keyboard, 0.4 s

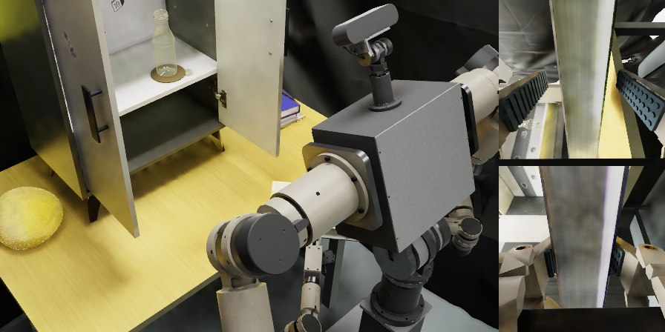R 270 1163 1156, -99 0 13, 0 100 0, 41. L 172 1162 1117, 12 0 99, 0 100 0, 72. Base. Camera 1248, 0 65 76, 100 0 0

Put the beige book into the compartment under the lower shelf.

R> x41 L> w3 x5
